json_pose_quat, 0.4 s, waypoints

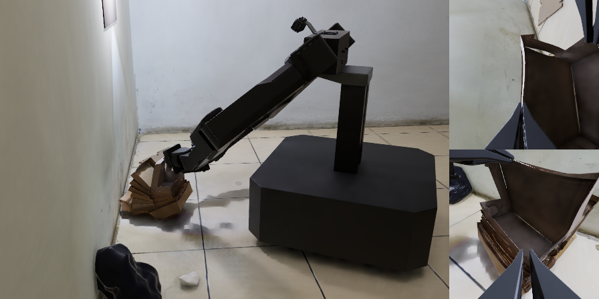R 539 59 155, 50 80 -33, 85 -52 4, 9. L 566 163 242, 83 -48 -27, -34 -6 -94, 2. Camera -285 1665 903, 35 -87 -34, -93 -37 0
{"right": {"position": [0.539, 0.059, 0.155], "rotation": [0.272, -0.705, -0.409, -0.512], "gripper": 0.009}, "left": {"position": [0.566, 0.163, 0.242], "rotation": [0.242, -0.472, 0.641, -0.555], "gripper": 0.002}}

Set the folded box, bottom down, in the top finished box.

{"right": {"gripper": 0.008}, "left": {"position": [0.564, 0.167, 0.237], "rotation": [0.234, -0.479, 0.645, -0.547], "gripper": 0.001}}
